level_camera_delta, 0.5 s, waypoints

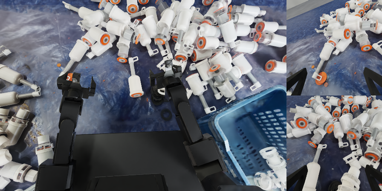R 116 682 313, -25 48 84, 96 -1 29, 99. L -246 669 263, -4 39 92, 96 29 -8, 99. Camera 955, 5 96 26, 100 -5 0

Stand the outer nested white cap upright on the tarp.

R422572507451486509500
